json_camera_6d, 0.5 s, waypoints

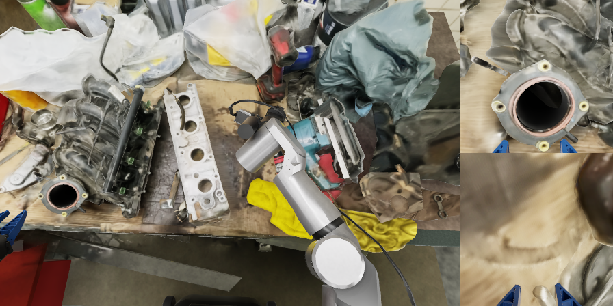R 149 -102 808, 24 -30 92, 30 -88 -36, 21. L -421 123 482, -1 -41 91, 100 -2 0, 30. Camera 756, 0 -35 -94
{"right": {"position": [0.149, -0.102, 0.808], "rotation": [-0.925, -0.359, 0.122, 0.296, -0.884, -0.362], "gripper": 0.021}, "left": {"position": [-0.421, 0.123, 0.482], "rotation": [-0.018, -0.910, -0.414, 1.000, -0.020, 0.000], "gripper": 0.030}}

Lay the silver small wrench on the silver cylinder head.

{"right": {"position": [0.165, -0.101, 0.822], "rotation": [-0.924, -0.363, 0.124, 0.298, -0.883, -0.362], "gripper": 0.021}, "left": {"position": [-0.421, 0.123, 0.482], "rotation": [-0.018, -0.910, -0.413, 1.000, -0.020, 0.000], "gripper": 0.030}}
